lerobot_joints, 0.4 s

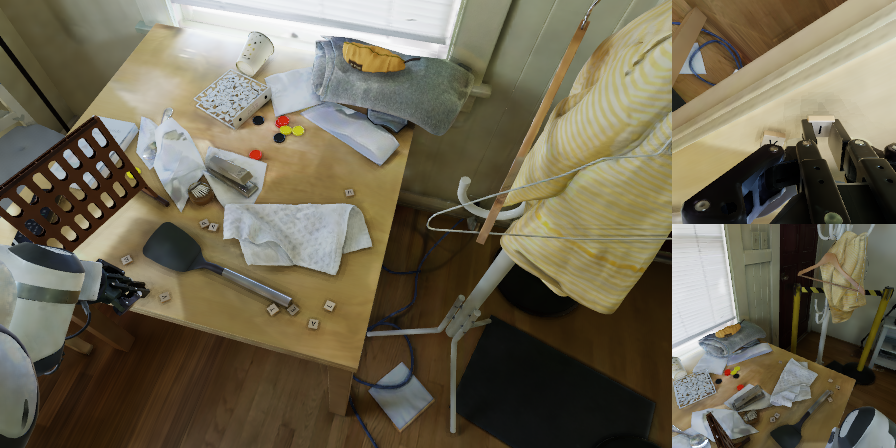R joints 56 32 6 -119 -58 144 124, 328 487 24, 44 -11 -89, 22 98 -1, 17. Camera 301 -46 868, 41 31 -85, 62 -79 1
{"j1.pos": 55.8, "j2.pos": 32.3, "j3.pos": 6.0, "j4.pos": -119.1, "j5.pos": -58.1, "j6.pos": 143.9, "j7.pos": 124.0, "grip.pos": 19}

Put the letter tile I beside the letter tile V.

{"j1.pos": 56.4, "j2.pos": 33.5, "j3.pos": 5.1, "j4.pos": -117.9, "j5.pos": -58.2, "j6.pos": 144.8, "j7.pos": 124.9, "grip.pos": 0}
